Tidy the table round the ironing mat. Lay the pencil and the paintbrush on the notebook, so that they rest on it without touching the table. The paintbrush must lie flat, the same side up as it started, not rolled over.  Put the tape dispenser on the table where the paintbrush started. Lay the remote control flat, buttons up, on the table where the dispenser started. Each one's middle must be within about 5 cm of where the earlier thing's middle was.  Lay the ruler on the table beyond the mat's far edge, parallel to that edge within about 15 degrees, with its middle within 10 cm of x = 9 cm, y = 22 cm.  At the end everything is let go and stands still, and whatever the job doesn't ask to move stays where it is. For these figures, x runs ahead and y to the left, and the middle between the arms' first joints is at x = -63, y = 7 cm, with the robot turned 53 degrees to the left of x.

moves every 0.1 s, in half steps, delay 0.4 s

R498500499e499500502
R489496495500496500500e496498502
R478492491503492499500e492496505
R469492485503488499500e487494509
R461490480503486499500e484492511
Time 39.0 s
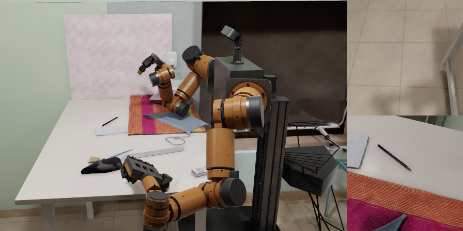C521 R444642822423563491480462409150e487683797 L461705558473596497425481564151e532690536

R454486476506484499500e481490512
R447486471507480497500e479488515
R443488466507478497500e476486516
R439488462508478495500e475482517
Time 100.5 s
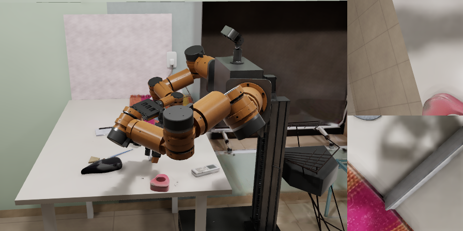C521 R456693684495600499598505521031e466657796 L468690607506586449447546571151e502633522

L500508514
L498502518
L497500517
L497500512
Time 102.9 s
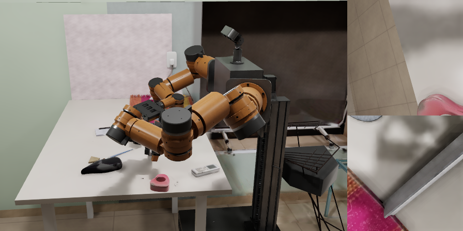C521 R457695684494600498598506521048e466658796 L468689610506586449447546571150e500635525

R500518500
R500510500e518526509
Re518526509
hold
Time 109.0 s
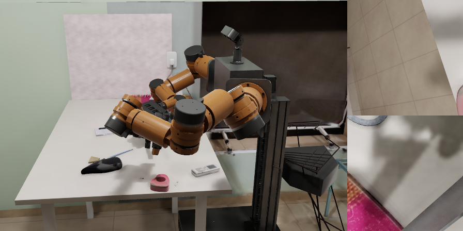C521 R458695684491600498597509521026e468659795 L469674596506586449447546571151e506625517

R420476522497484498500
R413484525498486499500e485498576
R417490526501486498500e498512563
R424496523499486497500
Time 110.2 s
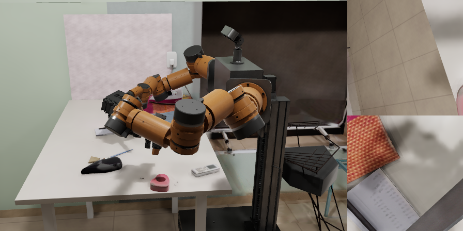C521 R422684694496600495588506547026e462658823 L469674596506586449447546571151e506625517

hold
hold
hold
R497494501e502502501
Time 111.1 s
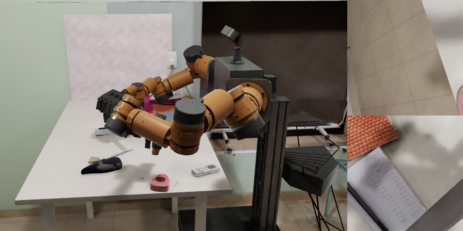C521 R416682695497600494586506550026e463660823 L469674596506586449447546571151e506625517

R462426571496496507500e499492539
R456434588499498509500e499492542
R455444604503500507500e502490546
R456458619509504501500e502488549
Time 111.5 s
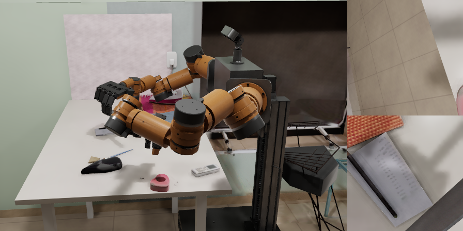C521 R412669702494599487584512553026e462659828 L469674596506586449447546571151e506625517

R452468633511508498500e503488547
R453482645513512494500e505490548
R458494653516518489500e508492548
R462502658517522485500e508492543
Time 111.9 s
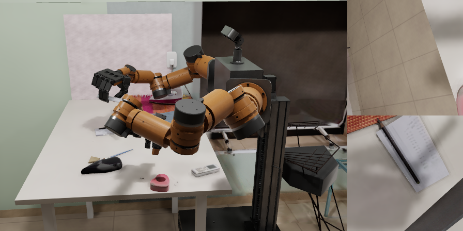C521 R404657722491599488582514555026e462657838 L469674596506586449447546571151e506625517

R469508658515524481500e509492541
R479512653512526477500e511494538
R487514643509528475500e511496535
R496514630506526475500e511496531
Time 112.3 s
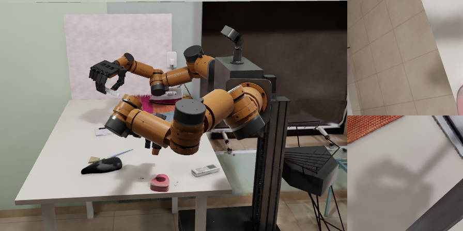C521 R395654754497600500588502547026e464655848 L469674596506586449447546571151e506625517

R502514610504524479500e510498525
R505510586503520483500e507498519
R507508564501514487500e506498513
R504502535501508491500e502498508
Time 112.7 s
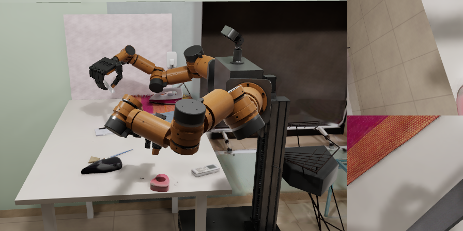C521 R392658785517598508594482529026e466654855 L469674596506586449447546571151e506625517

R501500513e501498503
hold
hold
hold
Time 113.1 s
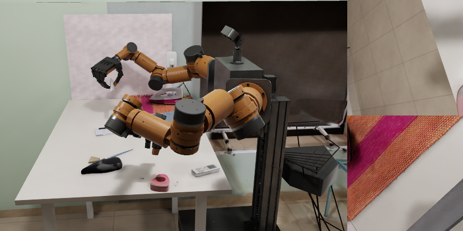C521 R393660801529595507594470517026e467654859 L469674596506586449447546571151e506625517

hold
R497512498e501502498
R489542495503498492500e499504494
R483580494506498483500e494502487
R480610494507498478500e495504482
R483630501509498478500e494506480
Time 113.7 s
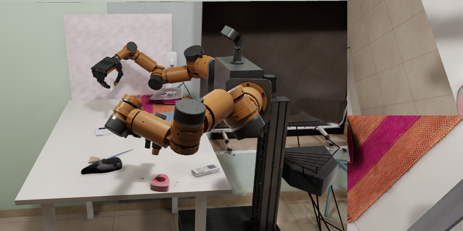C521 R393660803530595507594469515026e467653859 L469674596506586449447546571151e506625517

R489636510512502477500e494506480
R496624514511504479500e494504480
R501600517511502483500e495502482
R501562513506502490500e498502489
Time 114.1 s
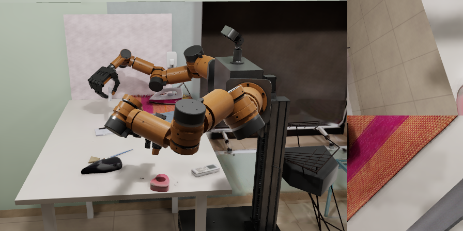C521 R389679802541590512589457515026e466654856 L469674596506586449447546571151e506625517

R500522504e499502497
R500504500
hold
hold
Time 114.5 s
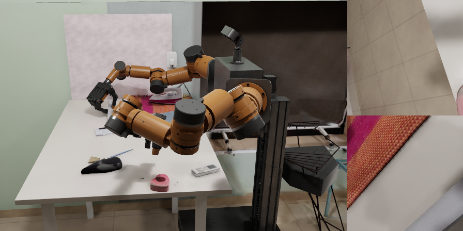C521 R388703805553583518583445509026e465655853 L469674596506586449447546571151e506625517

hold
R500500500500500500512
R500502500500500500512
R503496499500500500511
R503488499500500500508
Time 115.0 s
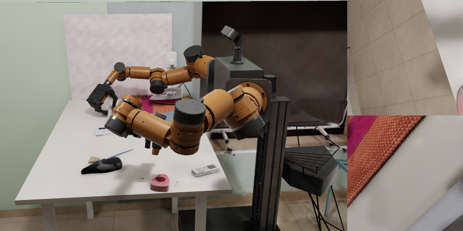C521 R388704806554582518582444509026e465655852 L469674596506586449447546571151e506625517

R502484501500500500518
R503480502500500500514
R502488501500500500506
hold
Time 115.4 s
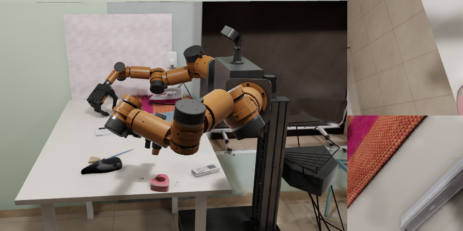C521 R388704806554582518582444509043e465655853 L469674596506586449447546571151e506625517

hold
hold
hold
R500482500
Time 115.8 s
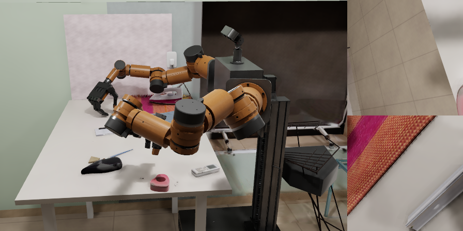C521 R389701806554582518582444509060e465654853 L469674596506586449447546571151e506625517

R502464501
R506442499498498503500
R508426495495498504500
R510418495491498506500
R515414495490498508500
R508452498495498504500
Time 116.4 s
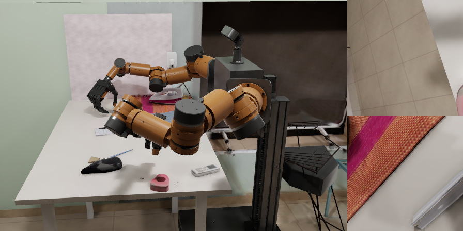C521 R389697806555582518582443509060e464652853 L469674596506586449447546571151e506625517

R500488500
hold
hold
hold
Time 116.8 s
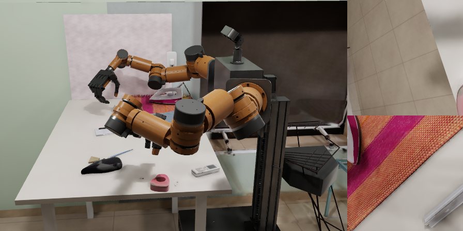C521 R392680804551585514584447513059e465649857 L469674596506586449447546571151e506625517

L495496518507500500500
L489492536513502501500
L488478568528502501488
L488466594540502500488
L485466602542502501477
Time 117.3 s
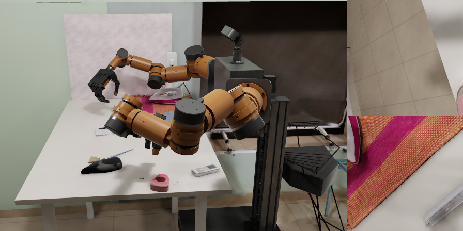C521 R392679804550585514584448514059e464648857 L469674596506587450447545572151e506626517

L480468606544500502477
L471480609539500501476
L465490608534500503478
L459494609531498503477
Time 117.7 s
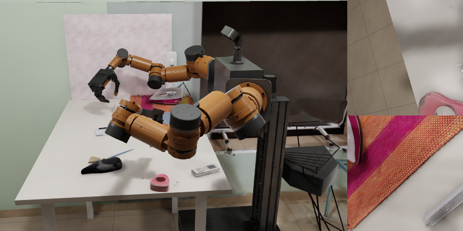C521 R392679804551585514584448514059e464648857 L466669612504596472448526581127e504632520

L455500609529498502477
L455502609528498501476
L455502609527496503477
L457502605527496503490
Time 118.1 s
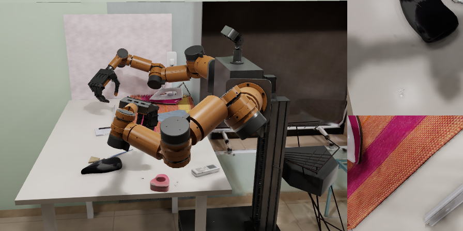C521 R392679804551585514584448514059e464648857 L459664636501600500447501585081e499645531

L459502602527496503489
L471498576521498501500
L484496551514498500500
L494496525507498500500
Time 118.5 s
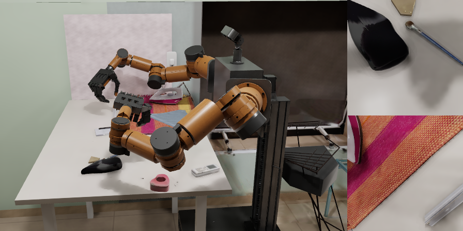C521 R392679804551585514584448514059e464648857 L449665656498598518445484582045e494656547

L501498506
hold
hold
L485508490493496500500
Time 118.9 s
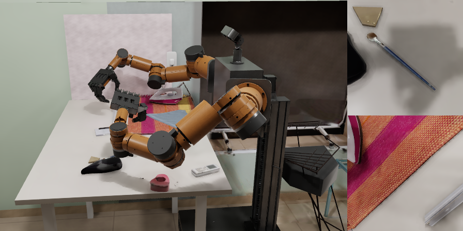C521 R392679804551585514584448514059e464648857 L442665672496594533443471577034e493663564

L470514481487494501500
L448540467478488501500
L431564456472482499500
L436582459474484500500
L444596465478486498500
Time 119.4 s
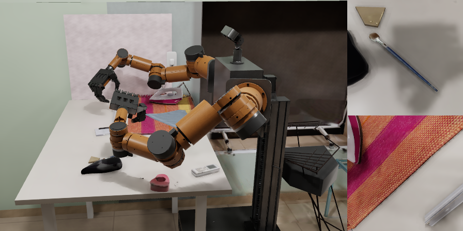C521 R392679804551585514584448514059e464648857 L440666671496595530442473577034e493662564

L458604473483488497500
L470606481487490499500
L486590489492494497500
L495568497
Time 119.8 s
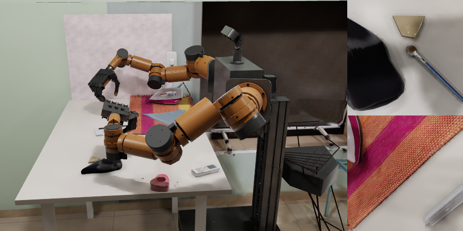C521 R392679804551585514584448514059e464648857 L428678664493599513434486574034e491658563

L498548499
L502532501
L501520503498500499492
L497512505498500499492
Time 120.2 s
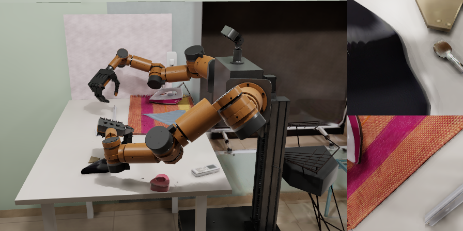C521 R392679804551585514584448514059e464648857 L421702659494600502429494570034e492661569

L497508505500500500493
L498506503500500500494
L499508502500500500493
L498508503500500500494
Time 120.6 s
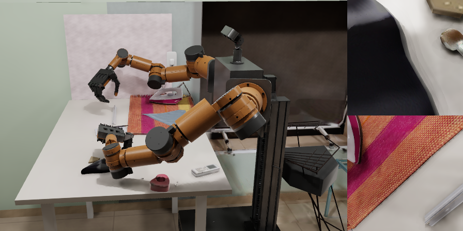C521 R392679804551585514584448514059e464648857 L421708659495600502429495570025e492662573

L499504502
L500498500
hold
hold
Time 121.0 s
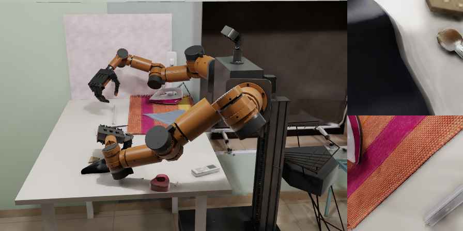C521 R392679804551585514584448514059e464648857 L420710660495600502429495570013e492661575

hold
hold
L499500502
L500500504
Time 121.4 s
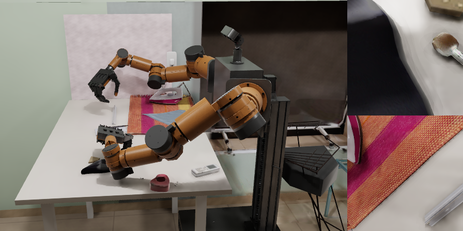C521 R392679804551585514584448514059e464648857 L420710660495600502429495570012e492661576

L499500509500496500500
L500500512
L503502514500496500500
L503500518500494500500
L505502518500494500500
L505502518500494500500
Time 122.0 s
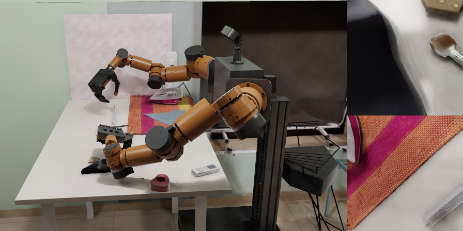C521 R392679804551585514584448514059e464648857 L420710661495600502428495569012e492661576

L507502519500492500500
L507502519500492500500
L510502518500494500500
L509500520500492500500
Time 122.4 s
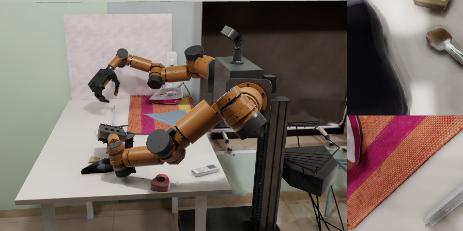C521 R392679804551585514584448514059e464648857 L421710665495600502425495565012e494665574

L508502521500492500500
L507502523500492500500
L505500527500492500500
L505500527500490500500
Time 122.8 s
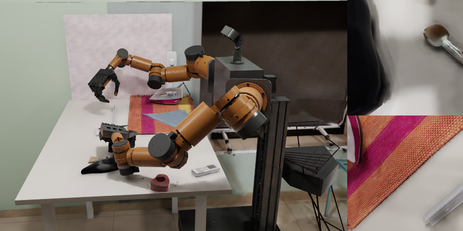C521 R392679804551585514584448514059e464648857 L422710669495600501421495561012e497668572

L499502528500490500500
L496502528500492500500
L498500522500494500500
L494500520500494500500
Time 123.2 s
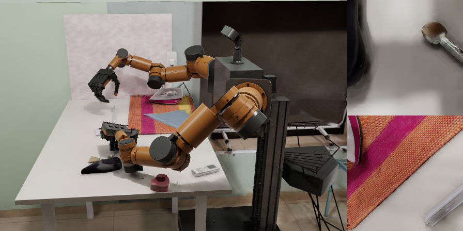C521 R392679804551585514584448514059e464648857 L423710674495600501417495555012e499671573

L489500524500492500500
L488500526500490500500
L491500522500492500500
L489500521500494500500
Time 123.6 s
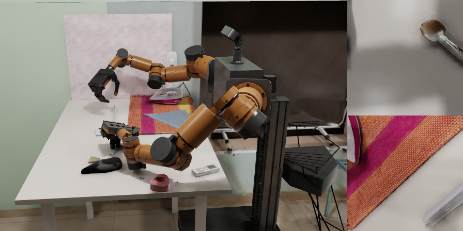C521 R392679804551585514584448514059e464648857 L422710679495600501413495550012e500673577

L485500524500494500500
L485498524500492500500
L489498521500492500500
L489500521500494500500
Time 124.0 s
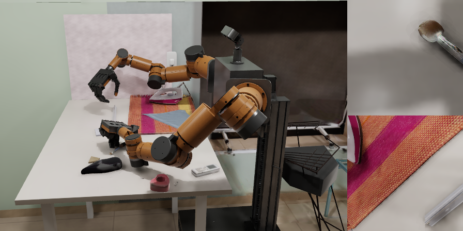C521 R392679804551585514584448514059e464648857 L420710684495600500411495545012e501673581

L487500525500494500500
L486498526500492500500
L492498516
L496500514500496500500
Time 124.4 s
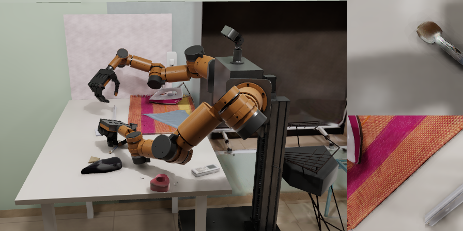C521 R392679804551585514584448514059e464648857 L417710689494600500408495539012e502672589

L492500516500494500500
L497500517
L498500511500496500500
L501494506500498500511
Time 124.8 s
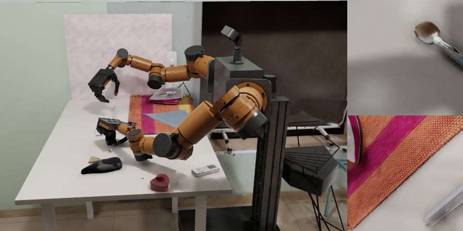C521 R392679804551585514584448514059e464648857 L415710692494600499407495536012e502671595

L503490502500500500511
L501488498500500500510
L504488498500500500506
L501482498
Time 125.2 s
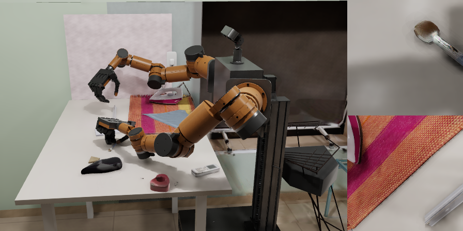C521 R392679804551585514584448514059e464648857 L414710695494600499405495532016e504670599

L500474500
L498482499
L498482499
L500474500
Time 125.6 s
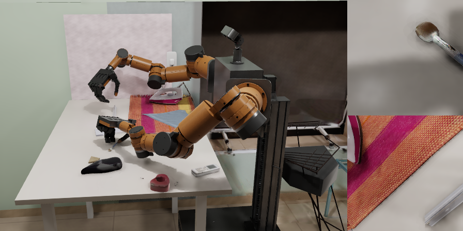C521 R392679804551585514584448514059e464648857 L414707695495600500405495532030e502670597

L498474499
L498488499
hold
hold
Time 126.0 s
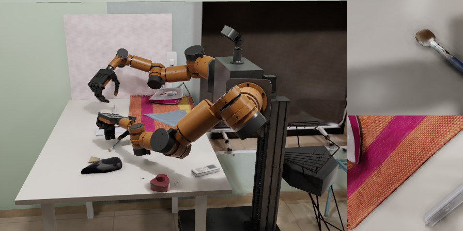C521 R392679804551585514584448514059e464648857 L415703695495600500405495532030e500668594

hold
L501484487502502504500
L504468474506504506500
L514464433513512513500
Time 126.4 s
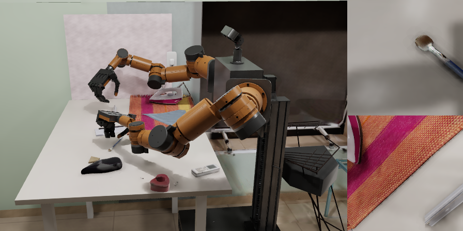C521 R392679804551585514584448514059e464648857 L414700695494600499405495532030e498667591

L525462397522518518500
L538472380521520511519
L550476380519524507519
L558476385514528500524
L567476391510530492517
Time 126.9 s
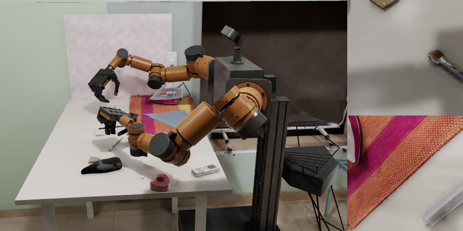C521 R392679804551585514584448514059e464648857 L417692685486599508409484538030e500671579

L574472398502532489522
L580470404498534485516
L584468411490538482522
L590468417487540480516
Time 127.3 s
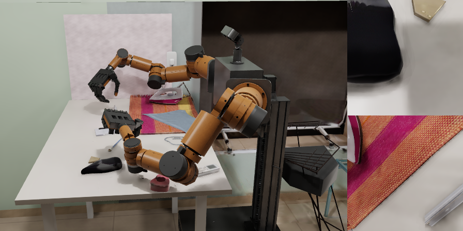C521 R392679804551585514584448514059e464648857 L429686661488596525419476553064e506677556

L594468422482540479522e479442466
L596468426478542479516e476446482
L594470427478544482523
L595472428477544483517
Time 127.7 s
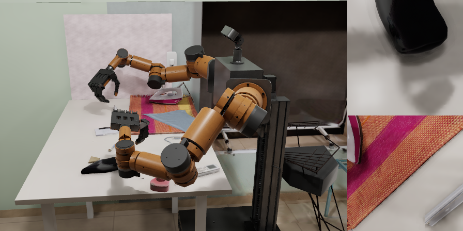C521 R392679804551585514584448514059e464648857 L449679642508597522434488575097e505666539

L592476426478542486508
L588480421481542488500
L565488439488530490500
L538492458494518494500
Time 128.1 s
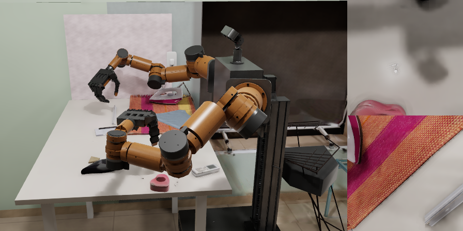C521 R392679804551585514584448514059e464648857 L468674627527596504459508591128e500656534

L518496478498508499500
L503500495
Le498510506
Le497510508
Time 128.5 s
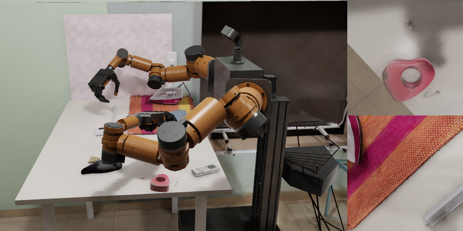C521 R392679804551585514584448514059e464648857 L487669611534592481489524596136e498648533

hold
hold
hold
hold
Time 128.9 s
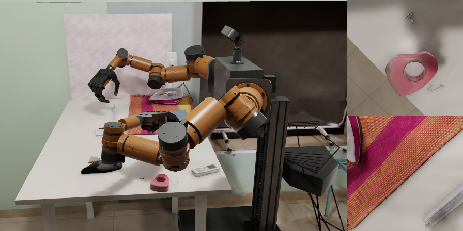C521 R392679804551585514584448514059e464648857 L489669609534592480491525597136e498649533

hold
hold
hold
R498500496e500502500
